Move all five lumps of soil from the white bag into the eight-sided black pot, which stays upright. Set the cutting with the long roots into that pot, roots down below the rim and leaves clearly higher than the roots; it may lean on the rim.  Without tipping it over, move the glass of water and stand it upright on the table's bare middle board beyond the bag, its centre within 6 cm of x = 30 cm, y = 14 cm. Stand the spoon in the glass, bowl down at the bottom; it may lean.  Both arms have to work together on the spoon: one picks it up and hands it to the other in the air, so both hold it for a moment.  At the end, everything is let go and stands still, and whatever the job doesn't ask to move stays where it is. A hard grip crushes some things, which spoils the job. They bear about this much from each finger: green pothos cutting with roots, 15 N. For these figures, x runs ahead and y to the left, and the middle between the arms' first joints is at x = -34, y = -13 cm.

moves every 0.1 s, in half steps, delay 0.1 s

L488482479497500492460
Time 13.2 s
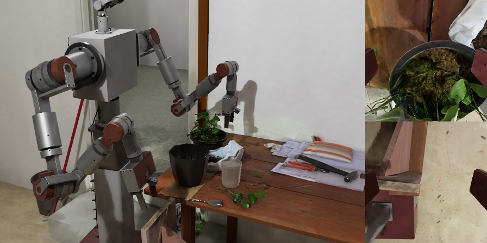C520 R471697579526596494466503406084e396683587 L560694768497600501463500407084e507671795

R501498496 L474464458495498485460
R501498496 L481476471497500491460
L491496493499500498475
L496502501500500500489
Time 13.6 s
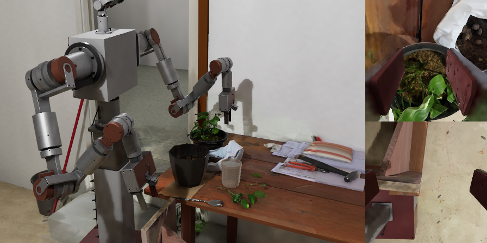C520 R471697579526596494466503406084e397683587 L558689762505600498463500407032e506671791

hold
hold
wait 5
L492512484501500497500e489508493
L470542441504498492500e456526478
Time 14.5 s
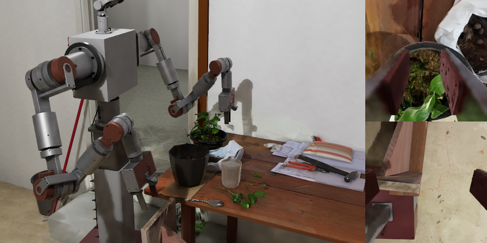C520 R471697579526596494466503406084e397683587 L557689762505600499464501407026e504673791

L442568393501498485500e418544462
L420572363495500481500e396550453
L415554367489500481500e397540457
L439528407489500487500e430524470
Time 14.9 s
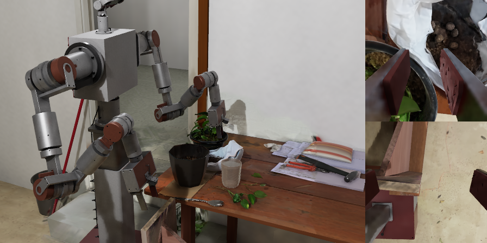C520 R471697579526596494466503406084e397683587 L545702740517599498466504406026e490680785

L471510462e472508487
L493502492
hold
hold
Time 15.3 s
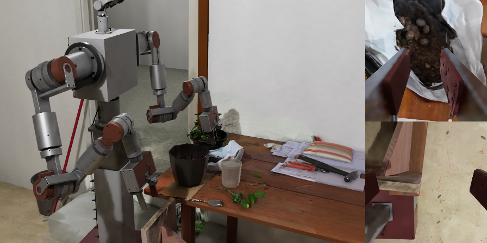C520 R471697579526596494466503406084e397683587 L539704732521598494466502406026e483682782

hold
L513512500503504501500e510498503
L539548503510512503500e527494516
L565584510515520507500e543488529
L577604525515522512500e552484536
L572596533512516510500e547484536
